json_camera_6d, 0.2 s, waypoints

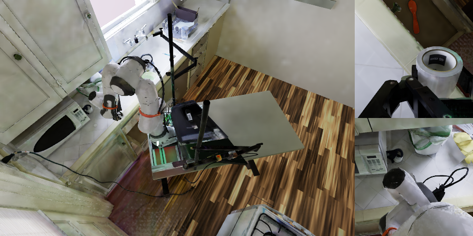R -476 -19 1441, 21 36 91, 29 87 -41, 57. Camera 1294, 0 -53 -85
{"arm": {"position": [-0.476, -0.019, 1.441], "rotation": [0.935, -0.346, -0.073, 0.289, 0.865, -0.410], "gripper": 0.057}}

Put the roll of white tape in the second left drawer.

{"arm": {"position": [-0.448, 0.004, 1.428], "rotation": [0.907, -0.386, -0.167, 0.321, 0.892, -0.318], "gripper": 0.017}}
